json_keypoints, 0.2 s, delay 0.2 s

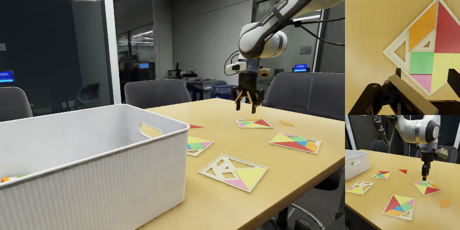R 641 -145 59, 1 -2 -100, -98 -21 0, 70. Camera 26 535 273, 86 -45 -26, -47 -88 -2
{"arm": {"points": [640.0, -142.2, 179.1, 685.2, -135.1, 59.4, 596.9, -154.1, 59.0]}}

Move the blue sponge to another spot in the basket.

{"arm": {"points": [635.2, -141.6, 183.2, 679.3, -132.1, 63.2, 591.2, -151.0, 63.2]}}
